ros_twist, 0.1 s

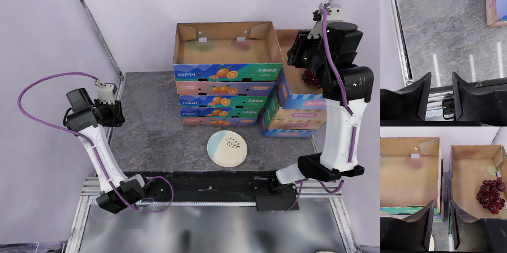R 333 -282 520, 96 -4 -28, -5 -100 -1, 29. L 235 369 304, 68 -12 -72, -16 -99 1, 36. Camera -180 47 955, 49 3 -87, -1 -100 -5

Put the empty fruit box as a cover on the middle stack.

right_twist: {linear: {x: -0.082, y: -0.007, z: -0.003}, angular: {x: 0.02, y: 0.00, z: -0.01}}
right_gripper: {position: 0.030}
left_twist: {linear: {x: 0.000, y: 0.000, z: 0.000}, angular: {x: 0.00, y: 0.00, z: 0.00}}
left_gripper: {position: 0.036}
